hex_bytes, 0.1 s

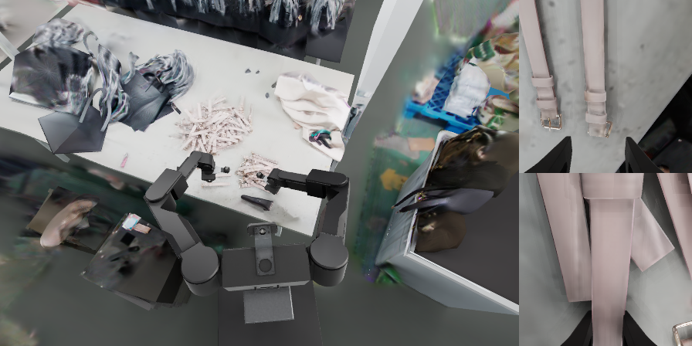R 50 1342 601, 0 100 0, 54 0 84, 18. L -287 1254 635, -10 100 -1, 5 -1 -100, 35. Camera 1354, -2 88 47, 100 2 0

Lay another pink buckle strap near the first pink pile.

800800800800800800E39800800800800800800A32
